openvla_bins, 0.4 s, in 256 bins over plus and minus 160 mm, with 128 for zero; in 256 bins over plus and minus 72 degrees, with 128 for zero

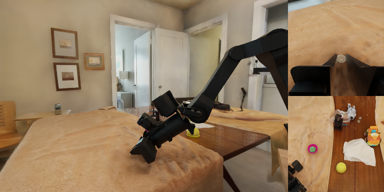R -32 183 489, -79 56 24, 22 -10 97, 15. Camera 257, -1 -99 -10

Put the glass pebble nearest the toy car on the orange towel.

128 130 129 128 128 128 25
